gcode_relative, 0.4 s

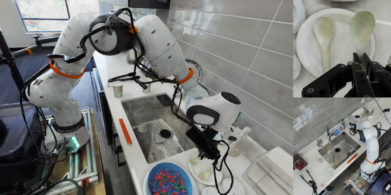R 553 -328 54, -2 1 -100, -18 98 1, 11. Camera 129 -602 657, 33 76 -56, 93 -36 5

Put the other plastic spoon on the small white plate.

G91 G1 X0.8 Y-3.6 Z-9.2 A0.0 B0.0 C0.0 S0.0
